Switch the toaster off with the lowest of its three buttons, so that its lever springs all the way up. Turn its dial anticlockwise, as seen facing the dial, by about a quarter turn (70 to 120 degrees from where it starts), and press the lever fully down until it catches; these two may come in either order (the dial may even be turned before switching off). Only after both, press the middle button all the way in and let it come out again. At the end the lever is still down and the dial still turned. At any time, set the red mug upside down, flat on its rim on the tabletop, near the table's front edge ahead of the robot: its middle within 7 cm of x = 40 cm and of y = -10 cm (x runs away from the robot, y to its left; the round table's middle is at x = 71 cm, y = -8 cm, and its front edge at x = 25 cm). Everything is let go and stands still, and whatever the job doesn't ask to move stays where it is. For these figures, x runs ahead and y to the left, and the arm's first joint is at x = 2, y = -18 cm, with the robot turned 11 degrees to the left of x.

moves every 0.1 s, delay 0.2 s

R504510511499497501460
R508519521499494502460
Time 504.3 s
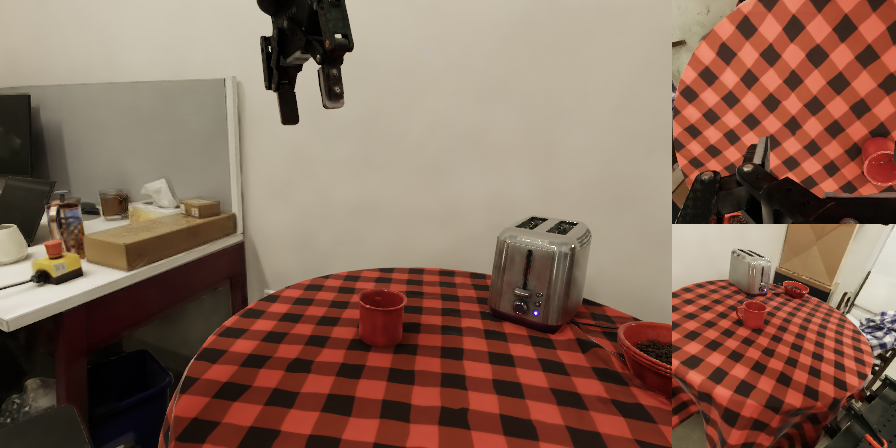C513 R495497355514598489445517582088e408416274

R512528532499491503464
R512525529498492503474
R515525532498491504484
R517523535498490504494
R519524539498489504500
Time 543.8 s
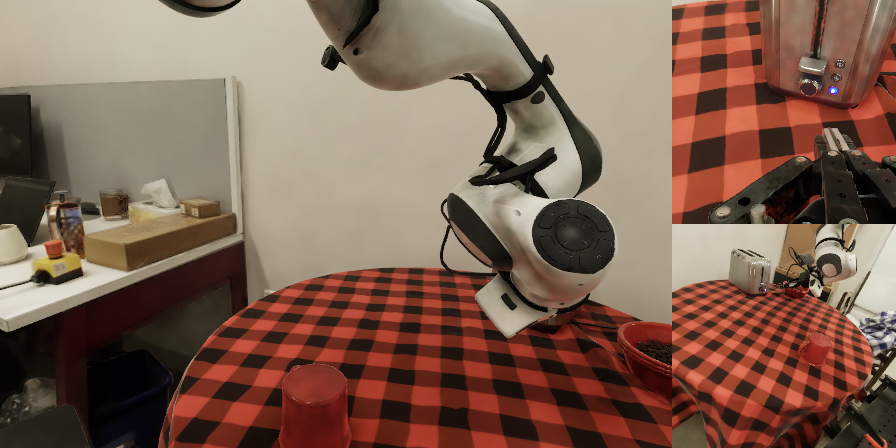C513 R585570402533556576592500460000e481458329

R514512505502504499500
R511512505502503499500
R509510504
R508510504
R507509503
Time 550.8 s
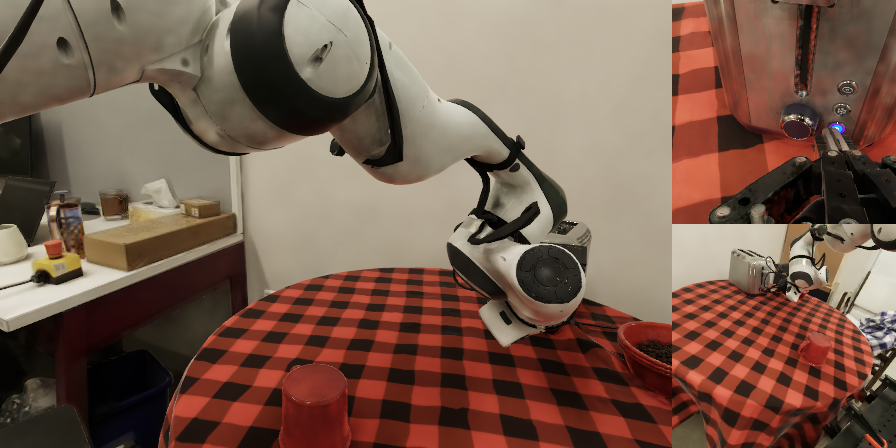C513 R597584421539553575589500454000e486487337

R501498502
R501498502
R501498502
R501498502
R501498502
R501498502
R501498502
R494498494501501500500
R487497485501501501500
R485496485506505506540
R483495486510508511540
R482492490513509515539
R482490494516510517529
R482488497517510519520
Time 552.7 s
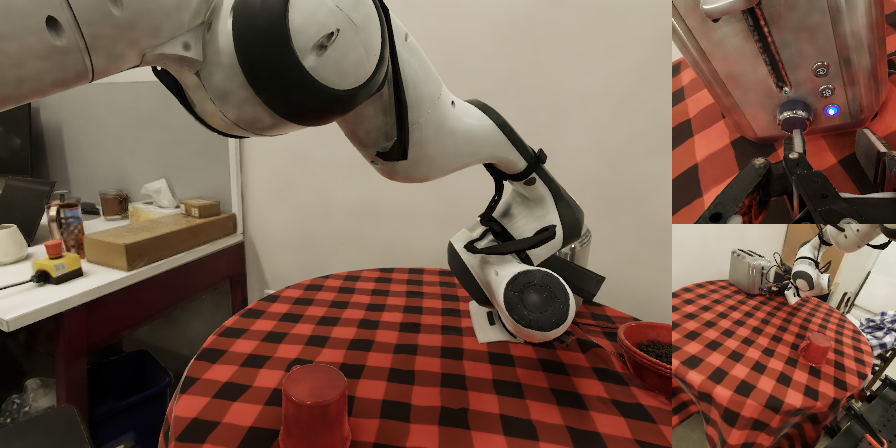C513 R594585420542546578570538440042e488484334

R482487500518510519500
R482486500518511519500
R482486500518511519500
R482486501518511518500
R486487504516509515500
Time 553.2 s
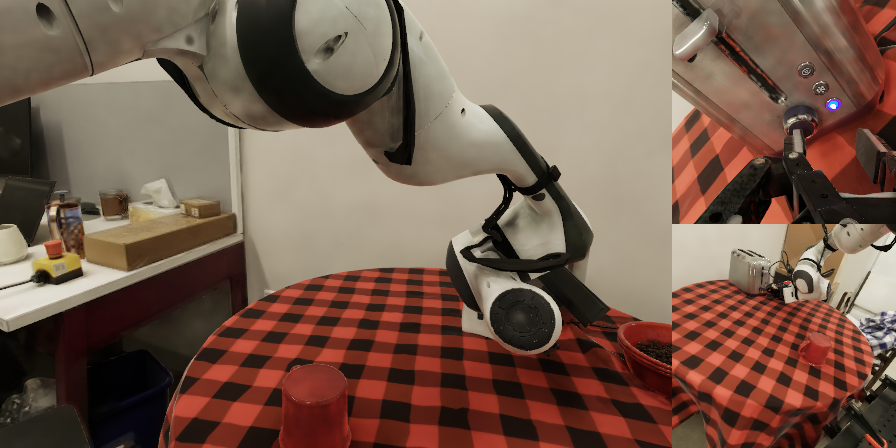C513 R593585421545540580549564441042e489483331

R489487507513507512500
R491488506509504508500
R493489507506502504500
R497490507504501502500
R499491507503500501500
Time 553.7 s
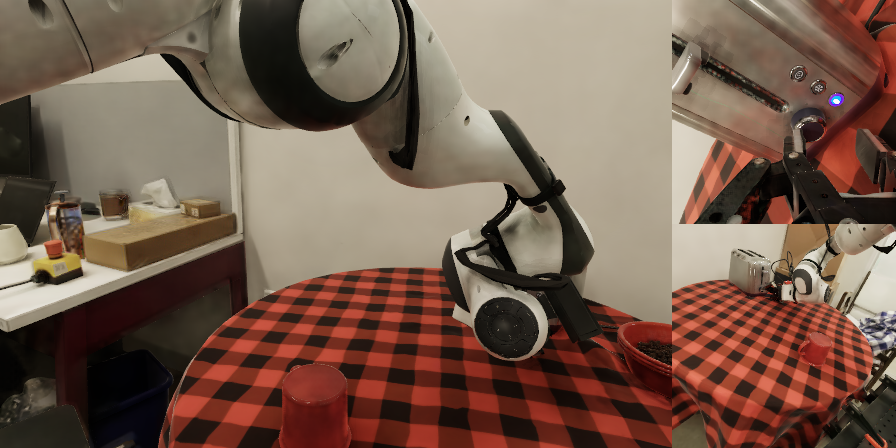C513 R591584423547536580533577446042e490483330

R501491509503500500500
R503492511
R504492512
R504492512
R503492511
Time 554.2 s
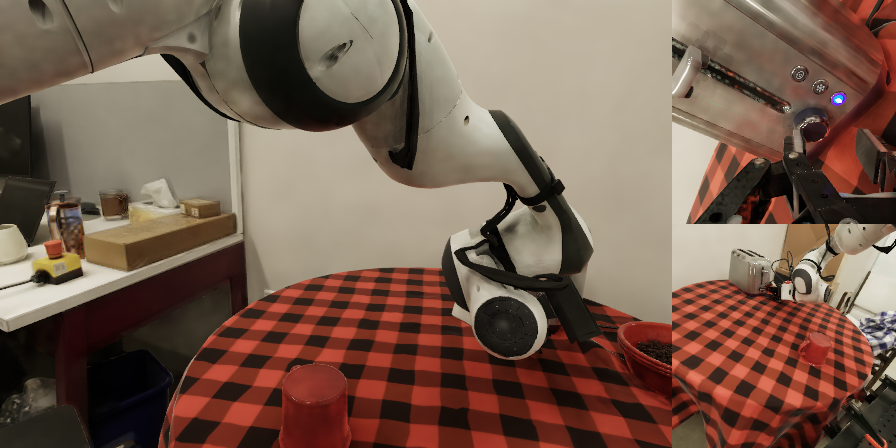C513 R592583423547536581532578446042e490483330

R502493511
R501494510
R500494509
R500494509
R500494509
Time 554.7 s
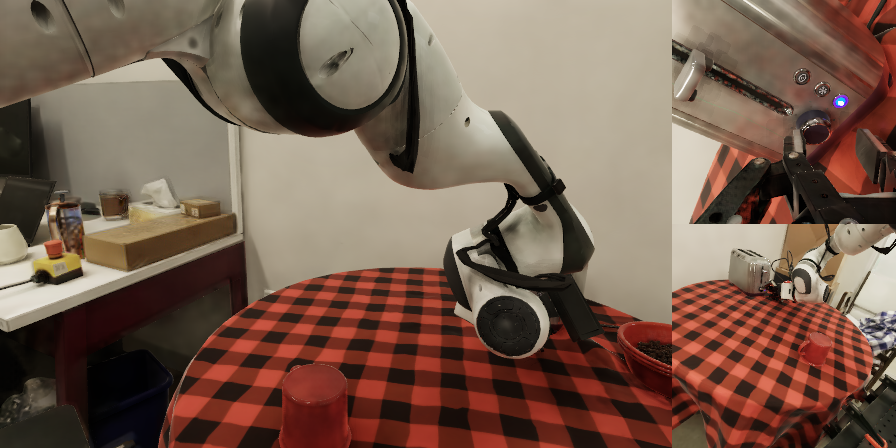C513 R593583423547536581532578447042e490484330

R500494509
R500494509
R500494509
R500494509
R500494509
R500494509
R500494509
R497494506
R495494504
R493494502
R491493500
R489493498
R487493495
R486493494
R486493495
R486492495
R487490496
R487489497
R487489498
R487492496
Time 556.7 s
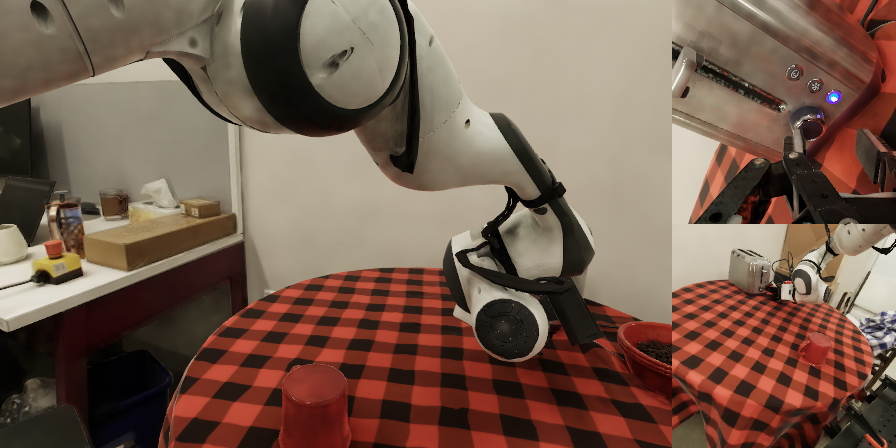C513 R592583423547535581531579447042e490483330

R486500494
R486509493
R487515493498499502500
R490515495
R495511498
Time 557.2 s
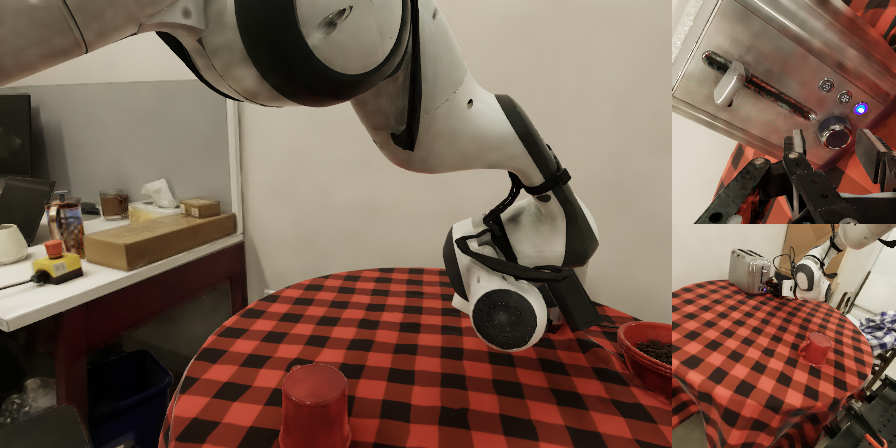C513 R591578423548533582534579449042e490479328

R499505500
R503501501
R503499502
R504499502
R503499502
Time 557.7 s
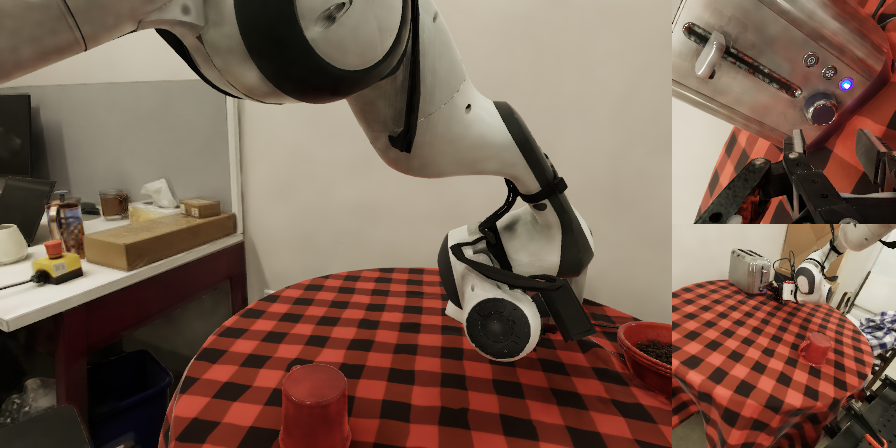C513 R588581422546534582533579448042e490478328

R503499502
R503500501
R503501501
R502502501
R501503500
R501503500
R501503500
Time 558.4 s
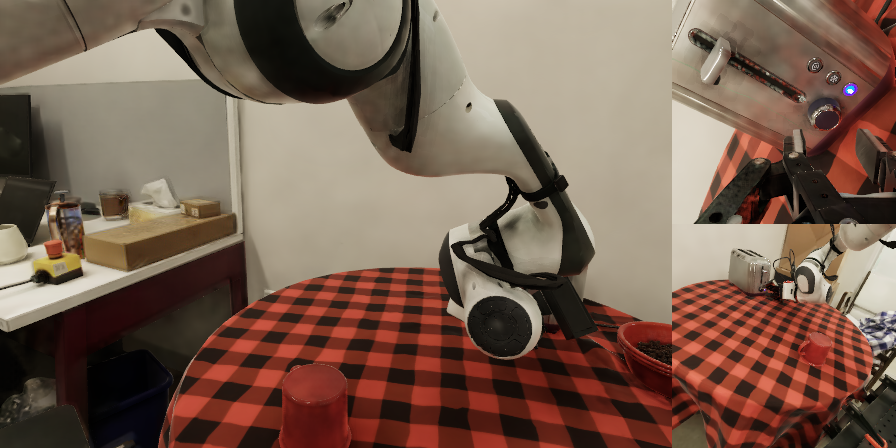C513 R589580422547534582533579448042e490478328

R503503502
R505503505
R506503507499499501500
R507504508
R506504509497499502500
R506504510497499502500
R503504509497499502500
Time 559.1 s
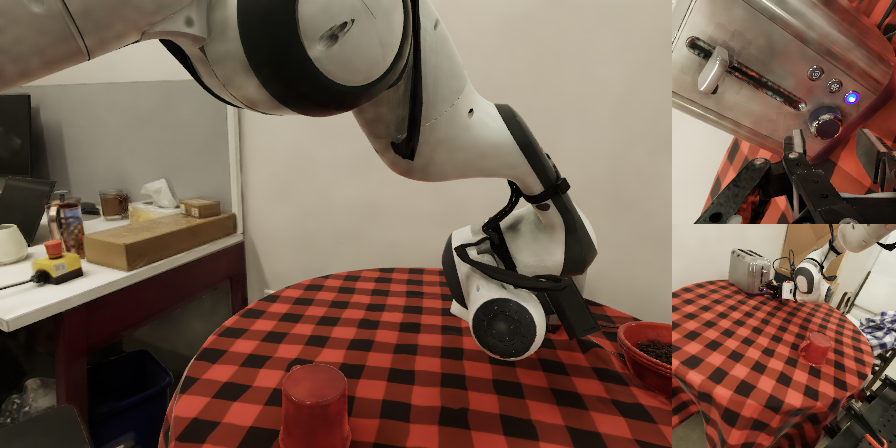C513 R591580423547533582534579449042e491481329

R503504509497498502500
R504505508497498502500
R504505506497499502500
R503504505
R501504504
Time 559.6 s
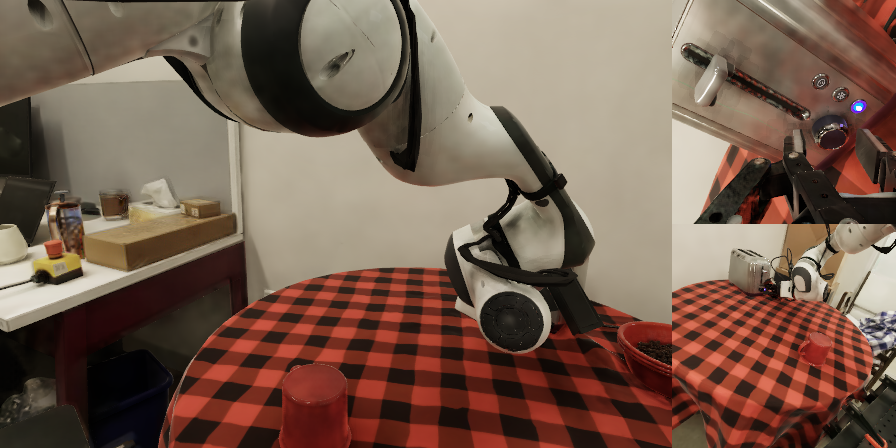C513 R593580426545534582534579449042e491484330

R499504503
R499504502
R499503502
R499502502
R499501501
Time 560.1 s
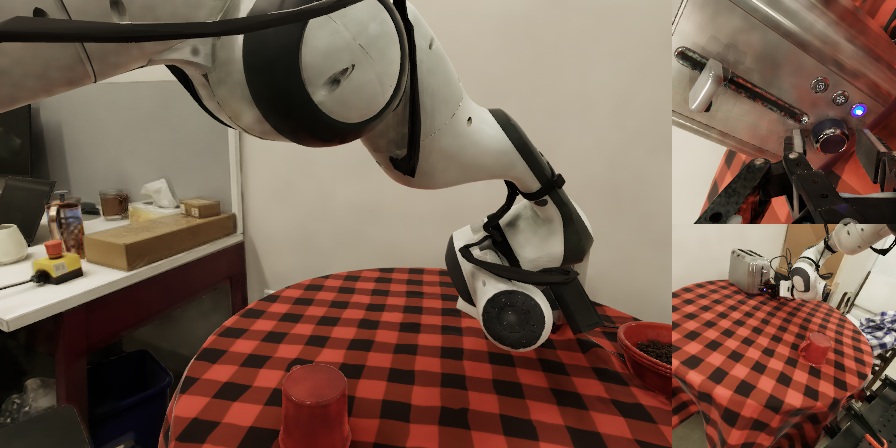C513 R593581426545535582533579448042e490485330

hold
hold
hold
hold
hold
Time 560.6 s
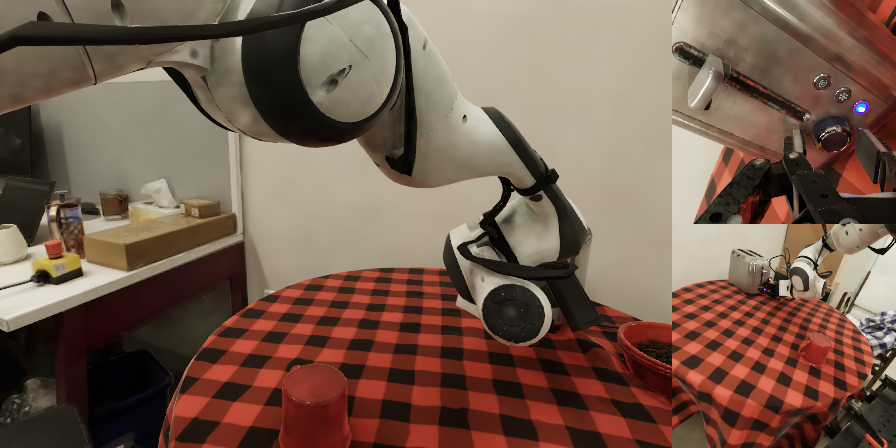C513 R593581427545537581533578447042e490485331

hold
hold
R500500500501500500460
R500500500501500500460
R500500500501500500461
R500499500501500499471
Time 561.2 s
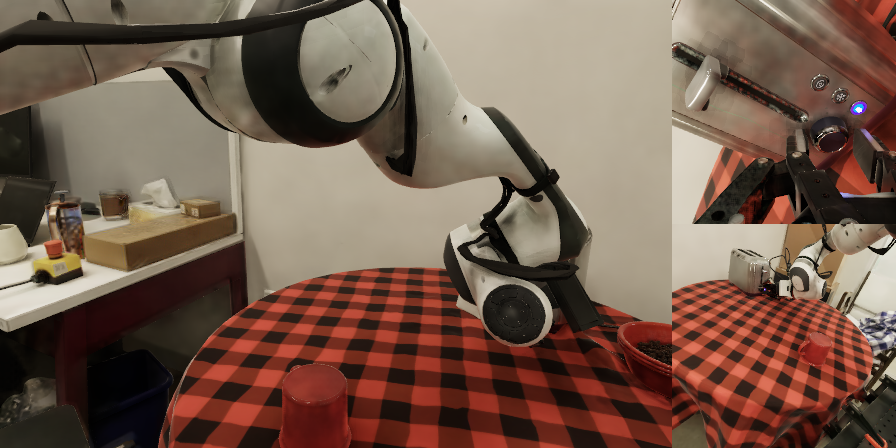C513 R593582427545537581533578447029e490485331

R499499500501500499474
R499499500501500499474
R499499500501500499474
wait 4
R499499500499499497490
R499499500498498494490
R499499500497497492490
R500499499496497490490
R500499499495496488490
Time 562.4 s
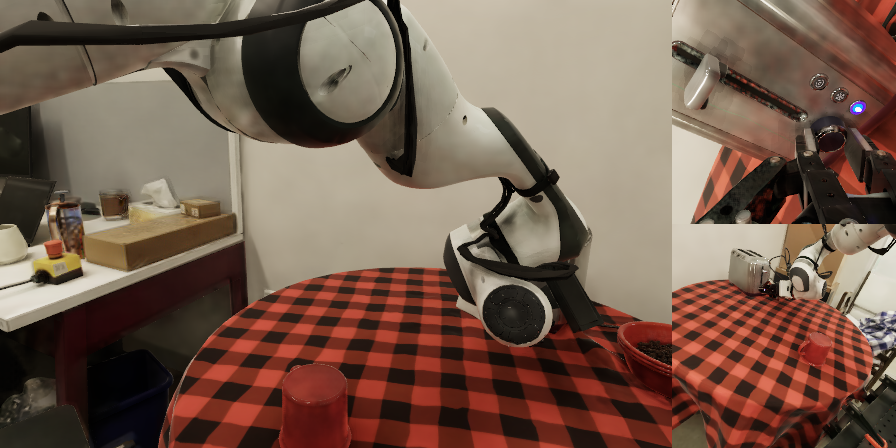C513 R593582427545537581535577446027e490486331

R500499499494496487490
R500499499494496486490
R500499499494496486490
R499499499494496485490
R499499499493496485490
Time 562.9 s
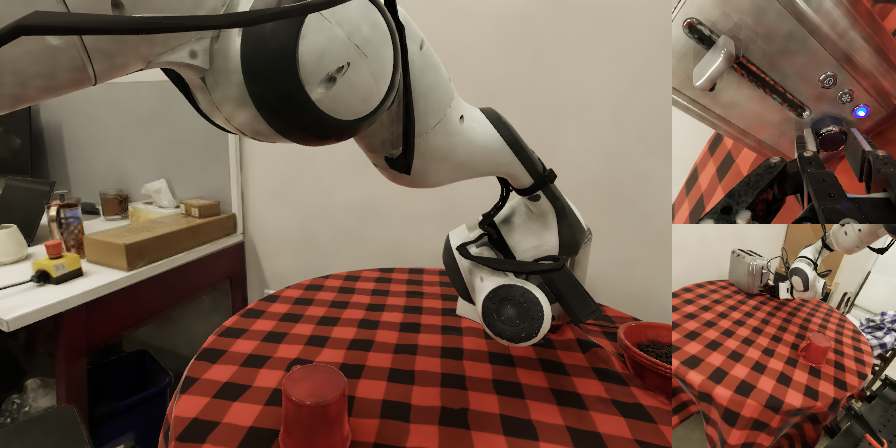C513 R593582427545537581546568443026e489485332

R499499499492495484490
R499499499492495483490
R499499499491494482490
R499499499491494481490
R499499499491494481490
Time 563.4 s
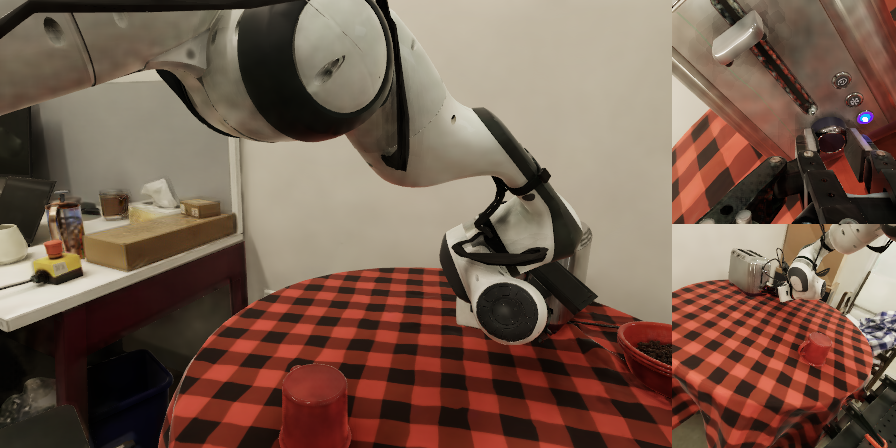C513 R593582427547537580560553440026e488485334

R499499499491494481490
R499499498491494481490
R499499498491494481490
R499499498491494482490
R499499498491493482490
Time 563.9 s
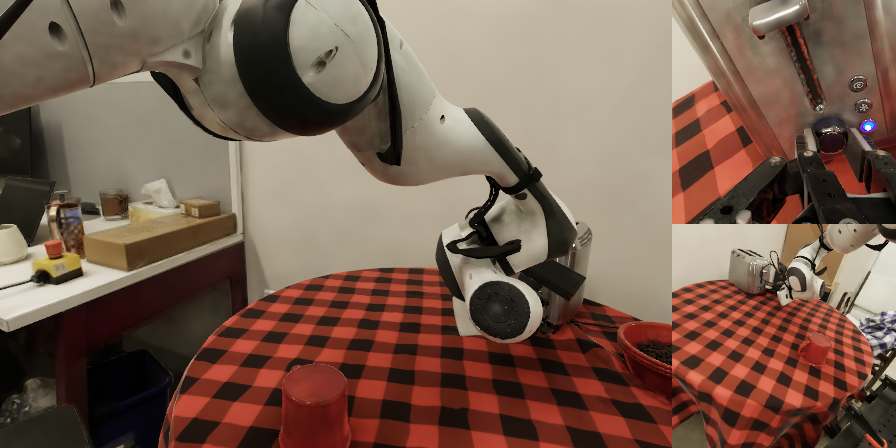C513 R594582427549537579573532439026e486485336

R499499498491493481490
R499498498491493481490
R499498499491493481490
R499498499491493481490
R499498499491493481490
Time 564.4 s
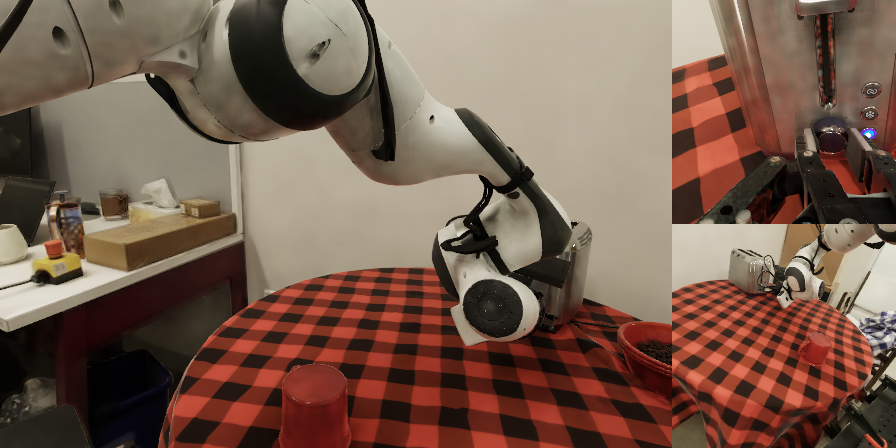C513 R594582426551537578580513441027e485485338

R498498499491493481490
R498498499491493481490
R498498499490492481490e499497500
R498498500490492481490e499496500
R498498500490493481490
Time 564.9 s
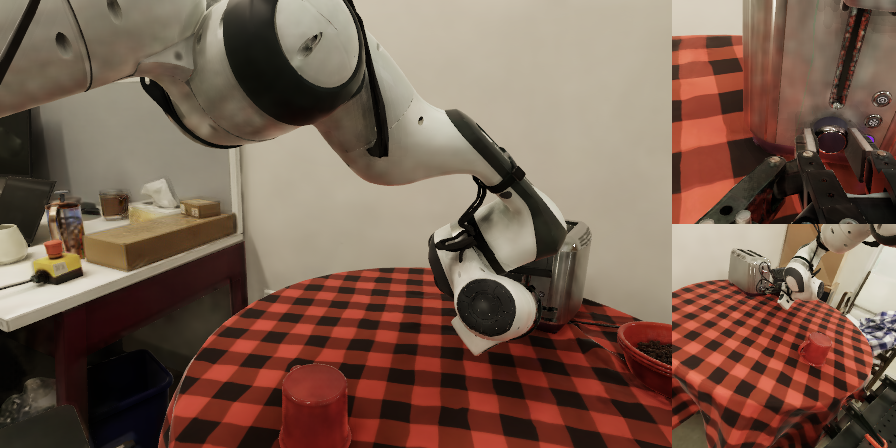C513 R594582426553537576584487447027e483486340

R497498500490494481490
R497498501489494481490
R497498501488494481490
R497498501488494481490
R497498501488494482490e498496501
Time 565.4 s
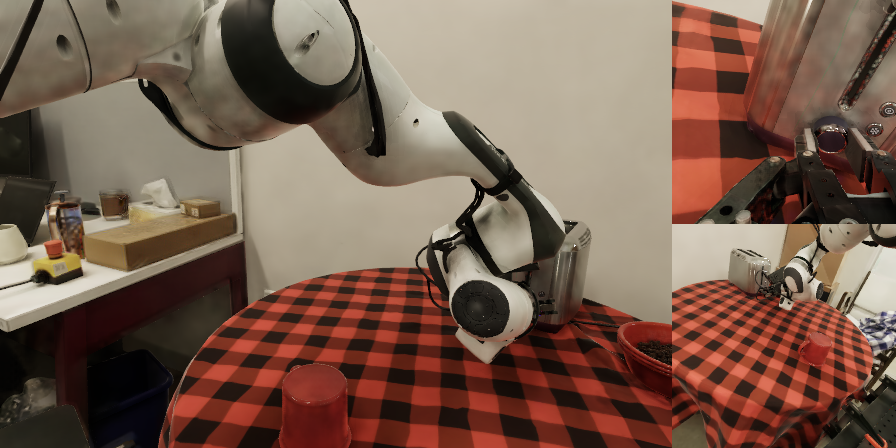C513 R594582426555536575583464456027e482486340

R497498501488494482490e499496500
R497498501491495487490
R496498502494497491490
R496498502497498494490
R496498502498499496490
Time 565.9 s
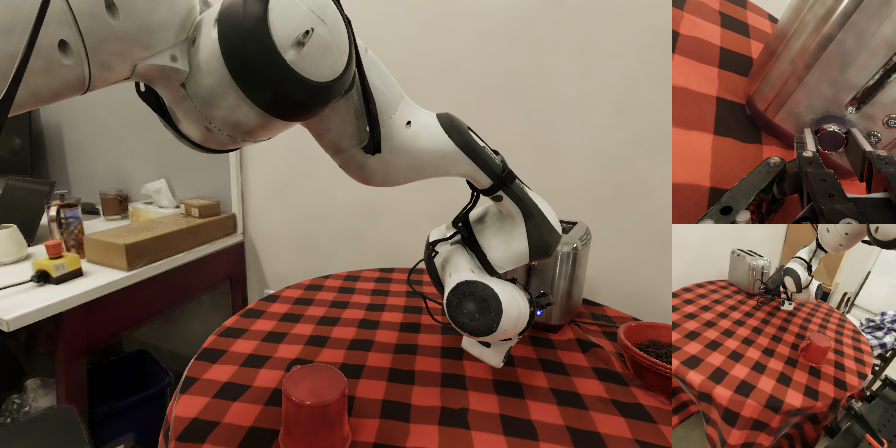C513 R595582425557536574578447466027e481486342

R496498502498499496490
R496498502499499497490
R496498502499499497490
R496498502499499497490
R496498502
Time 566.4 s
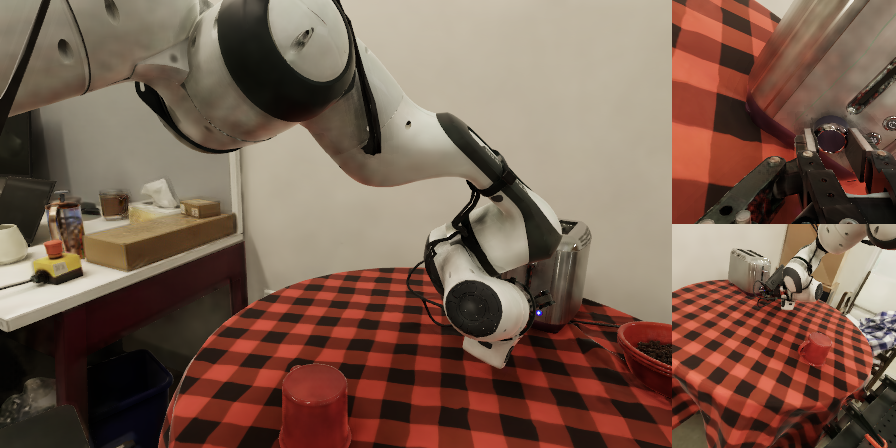C513 R595582425557536574577445467027e481486342

R496498502
R496498502
R496498502
R496498502
R496498502500500498514
R496498502500500498512
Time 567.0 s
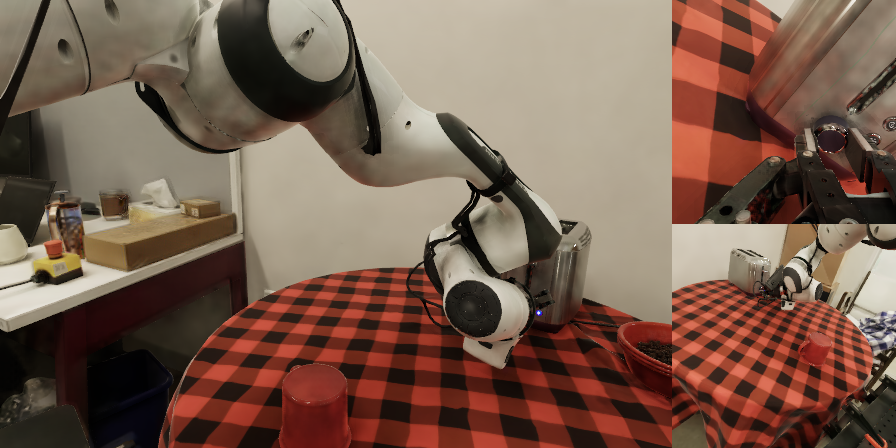C513 R595582425557536574577445467027e481486342

R496498502500500499512
R498497501500500499505
R500496499
R500496499
R500496499
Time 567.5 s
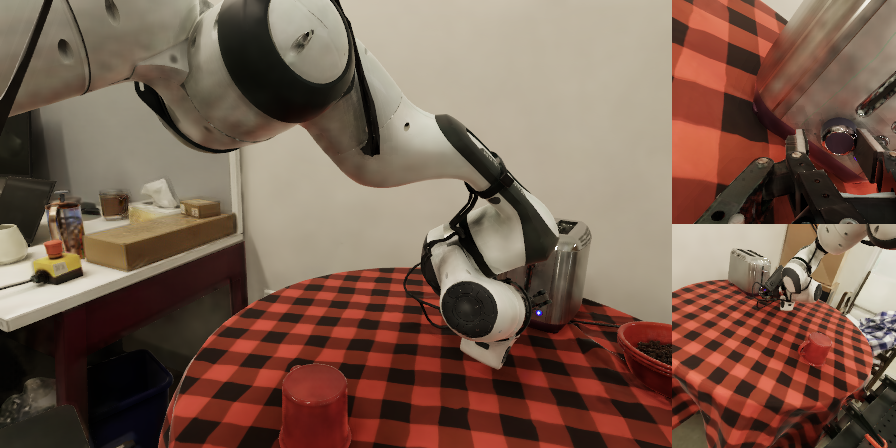C513 R594583426557536574576444468039e481486342

R500496499
R500496498
R501497498
R501498498
R495499490
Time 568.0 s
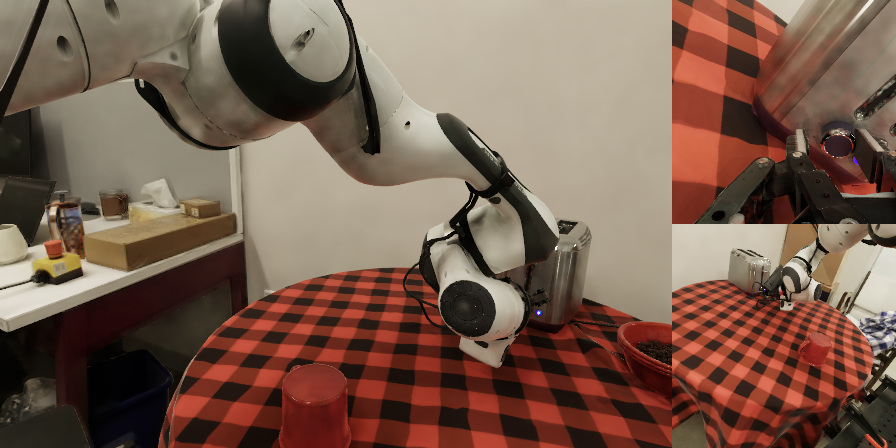C513 R593582427557535574576444468039e481485341

R488499482
R485485478504499505500
R483470477508499510500
R485453480513498516500
R487442483516497521500e505441467
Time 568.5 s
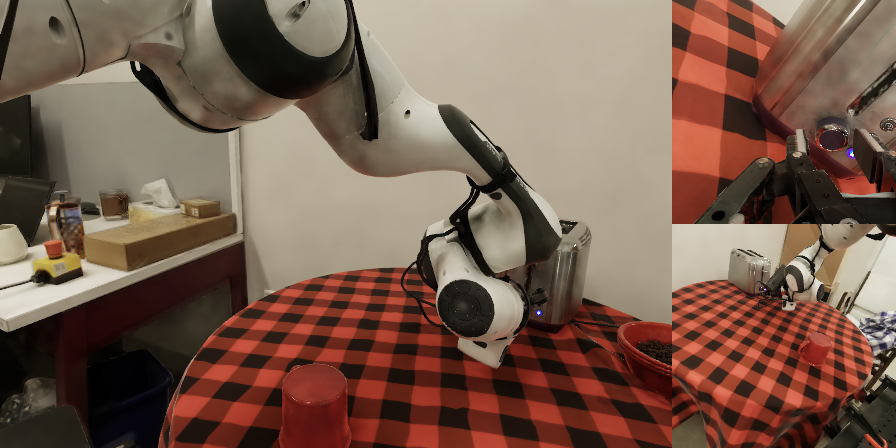C513 R591579423557534575577446466039e481478339

R489439487518496523462e505446465
R491440490518496525462
R497447498518496525465
R502454507518496526475
R508476516516496523485
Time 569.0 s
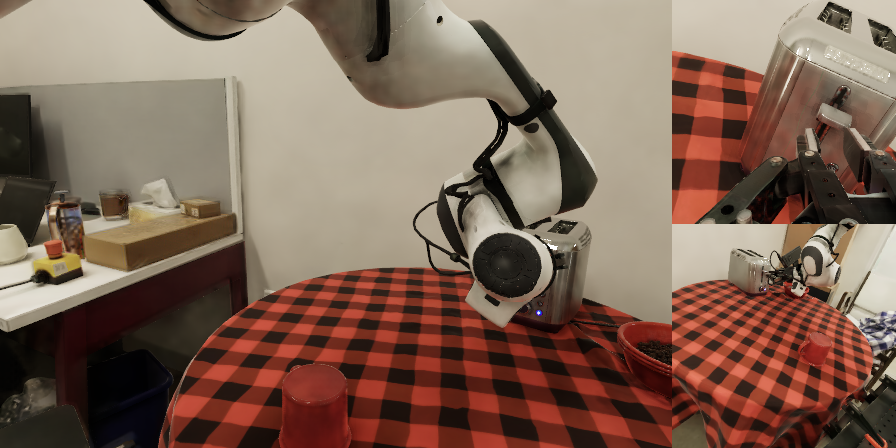C513 R591554421546529584588473461015e483462330

R514495522513497520495
R514516517508498514500
R513531512504499510500
R510539506502499507500
R509541503501499505500
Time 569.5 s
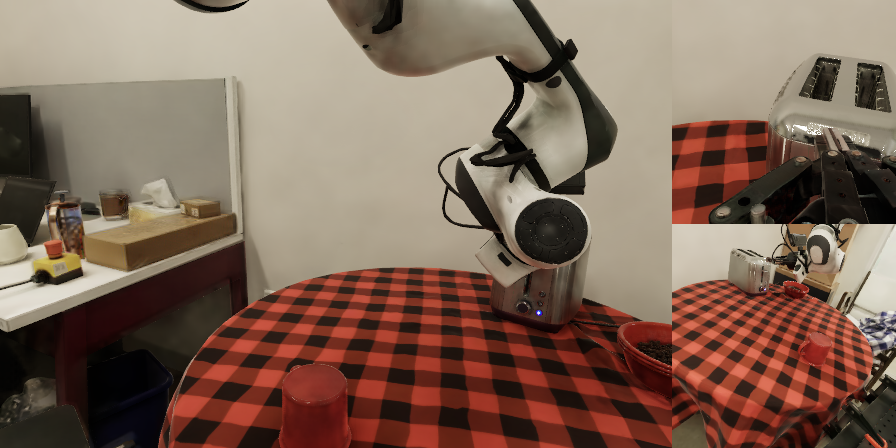C513 R592545426539524589592496461000e484461327

R509538502501499504500
R509534501501499504500
R509530501502500503500
R509524501501500503500
R509523501
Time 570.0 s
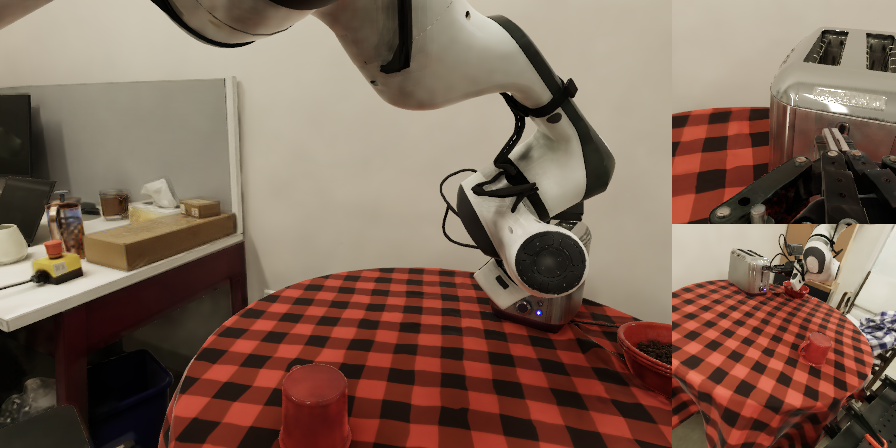C513 R592554426538524589592498462000e486466328

R508525500
R507527499
R506529499
R506530499
R506528498
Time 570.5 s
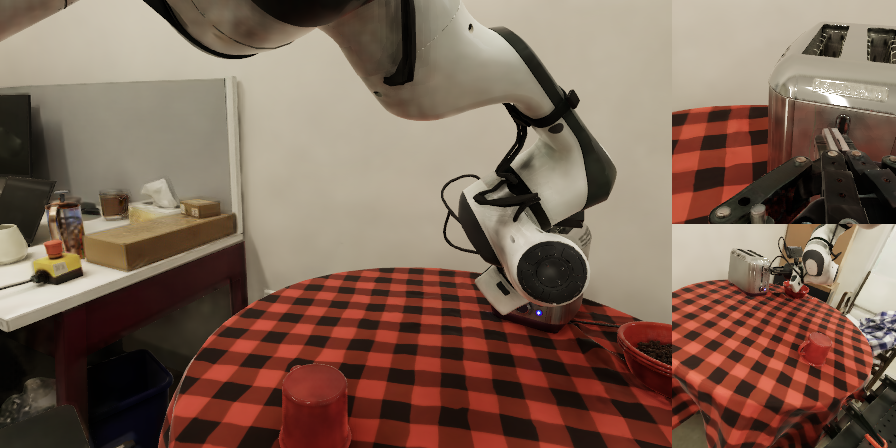C513 R593556427537524590592498462000e487468328

R506525498
R506523498
R506521498
R506520498
R506519498
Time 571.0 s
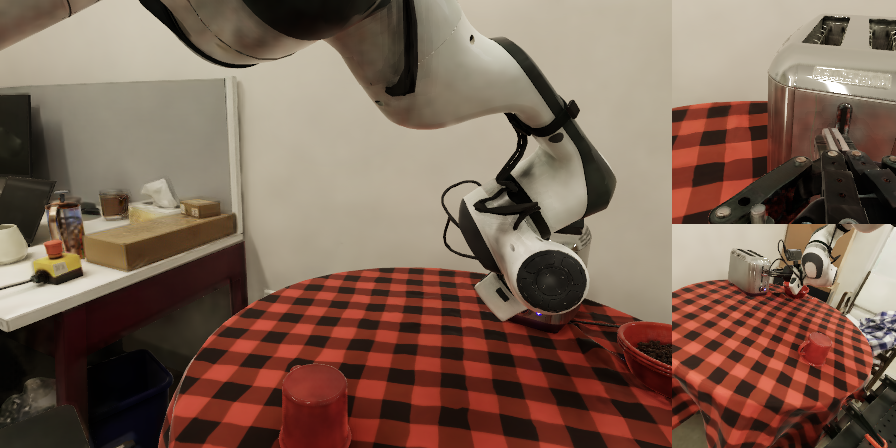C513 R593558427537524590592499462000e488471328

R505514499
R504508499
R502502500
hold
R498502499
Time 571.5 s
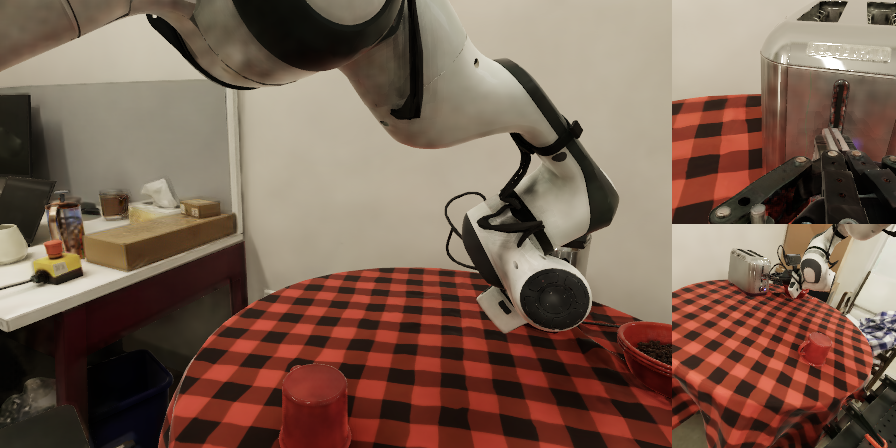C513 R594562427537524590592500462000e489475329

R498502499
R498501499
R498501499
R497501499
R497501500
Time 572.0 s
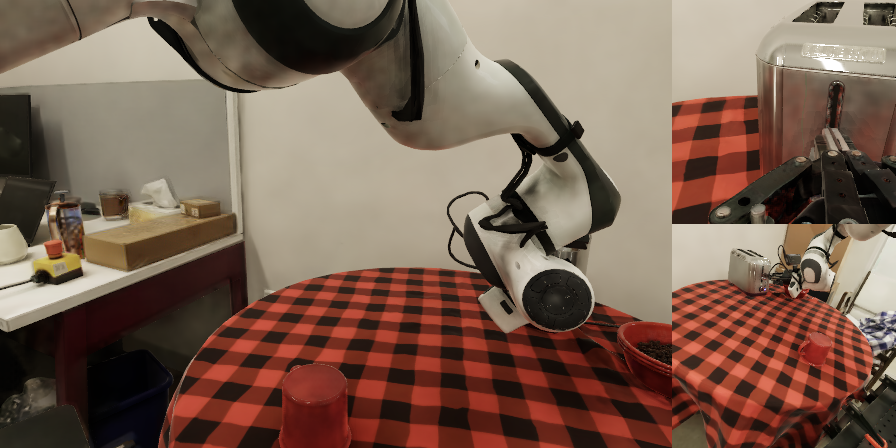C513 R595563426537524590592501461000e489475329

R497501500
R498501500
R498501500
R497507499
R497513499
R497514499
R497517499
R498519499
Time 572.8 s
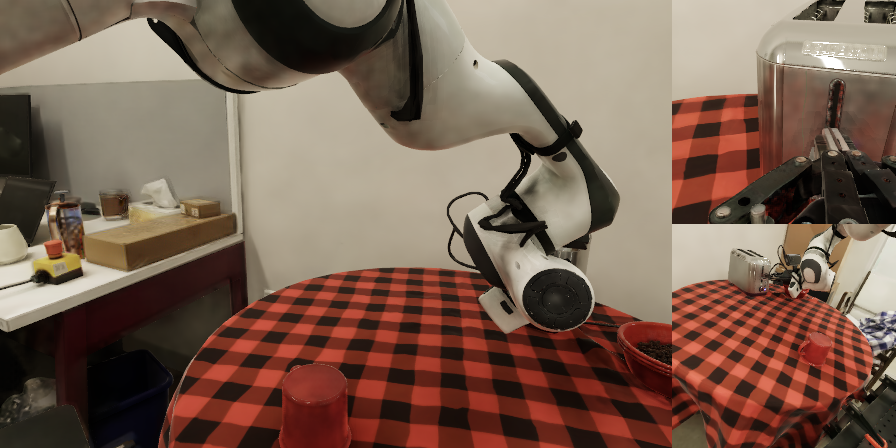C513 R595563426537524590592501462000e489475329

R498520499
R498519499
R499520499
R499521499
R499523499
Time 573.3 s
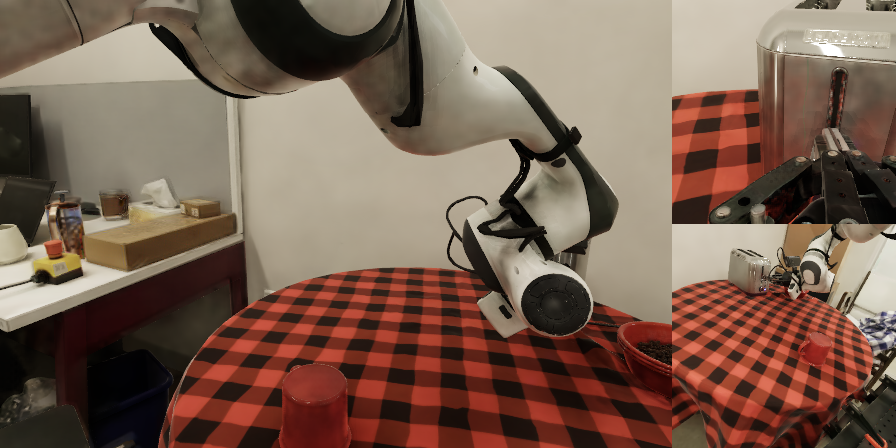C513 R594565426537525590592501462000e489477329

R499521499
R499518499
R499514500
R500511500
R501508500
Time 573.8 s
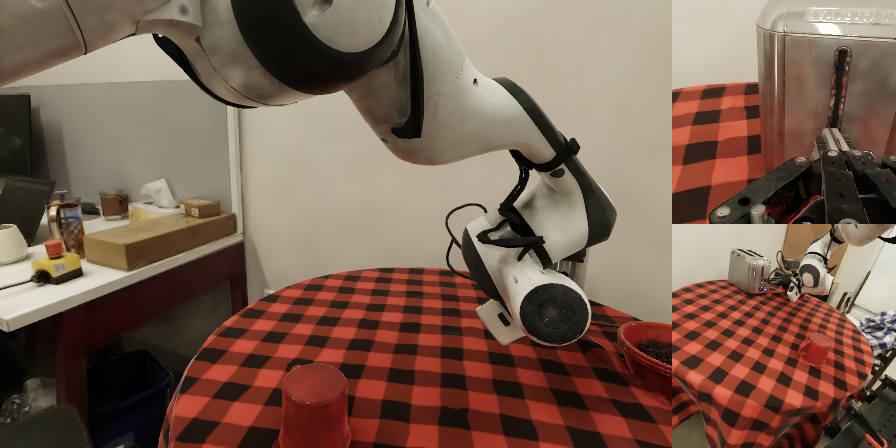C513 R594569426537526589592501462000e490478329

R501507501
R501507501
R501507501
R501507501
R501507501
R501507501
R501507501
R501507501
R501507501
R501507501
R498500498
R496494494
R497497482494501501500
R498500470488502504500
R499510467482503507500
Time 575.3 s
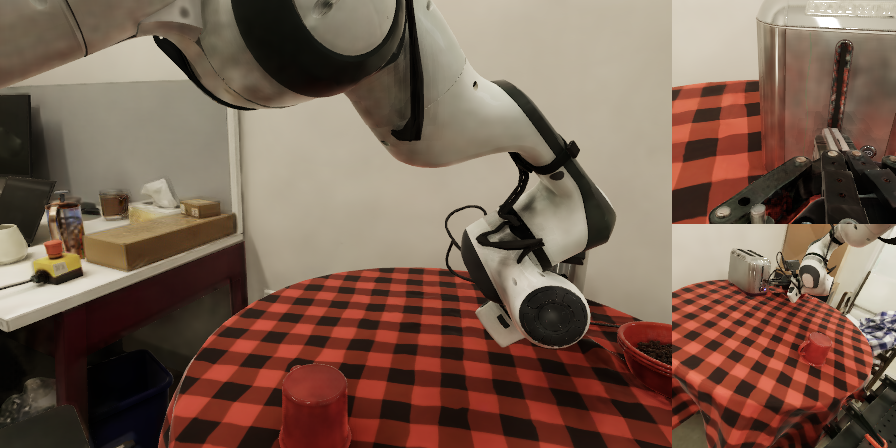C513 R594569426537526589592501461000e489478330

R499518470480504508500
R497519478483504508500
R498512494488502506500
R501506502492501504500
R505503506495501503500
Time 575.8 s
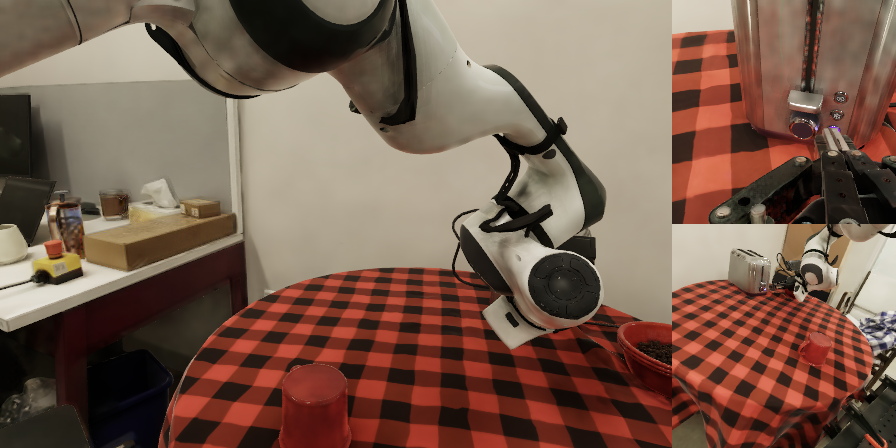C513 R594576416537546580591500458000e488476331

R509502508497501501500
R510500508
R511498509
R512496510
R512494510
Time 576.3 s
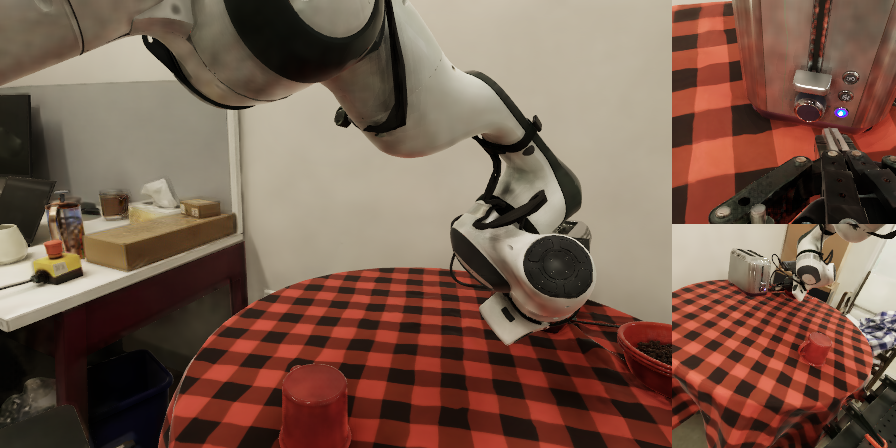C513 R593580417536554576590500457000e486478334

R512493510
R512493510
R510492509
R509492507
R508492506
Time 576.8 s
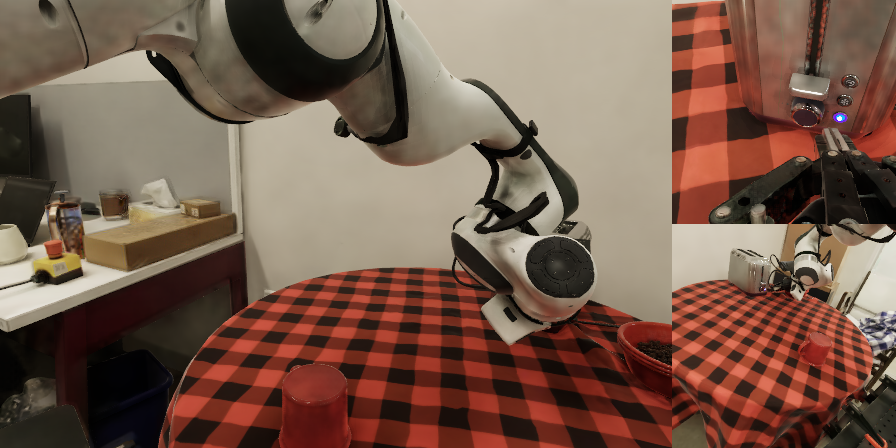C513 R595581419536554576590500457000e487481334

R507492505
R507492505
R506493504
R504496502
R502498501
